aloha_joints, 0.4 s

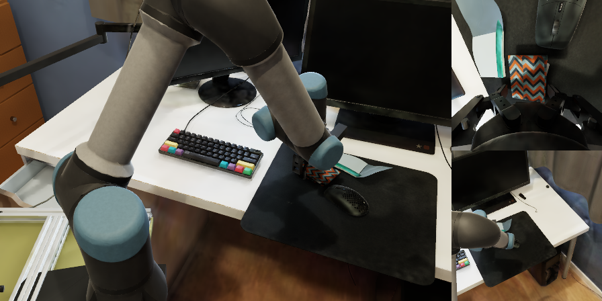R joints -149 -56 113 -160 -86 74, 434 -440 23, 16 -15 -98, -72 66 -22, 85. Camera -502 -176 785, 80 -2 -60, -2 -100 0
[-2.606, -0.970, 1.977, -2.792, -1.509, 1.286, 1.00]

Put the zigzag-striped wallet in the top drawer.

[-2.596, -0.945, 1.907, -2.678, -1.525, 1.294, 1.00]
